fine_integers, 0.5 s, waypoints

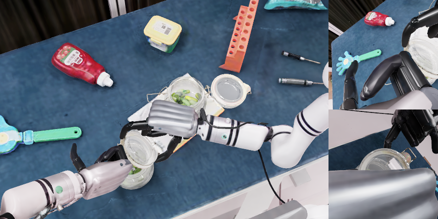R 324 117 132, -28 80 -52, 62 57 54, 88, tips -18 77 136, -29 150 144, -26 81 86, -41 79 74, -58 83 60. L 340 206 157, 76 -1 -65, -36 -84 -41, 103, tips 6 68 145, 15 157 148, 22 81 90, 34 79 73, 52 87 62. Camera -1 195 1030, 40 -16 -90, -38 -93 0
32351,11671,13241,-6348,-22505,-10691,8788,-1772,7677,13576,-2856,15007,14387,-2643,8099,8594,-4145,7913,7441,-5780,8312,6031,33987,20556,15651,-25556,7581,-11734,10296,616,6772,14504,1451,15715,14845,2216,8069,9006,3404,7892,7347,5207,8724,6222

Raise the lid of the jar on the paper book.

32585,11348,13212,-6250,-22545,-11106,10301,-1825,7378,13754,-2806,15360,14325,-2643,8099,8593,-4145,7913,7441,-5779,8313,6029,34196,20084,15764,-25555,7836,-11798,10300,614,6770,14505,1451,15716,14845,2216,8069,9006,3404,7892,7347,5206,8725,6220
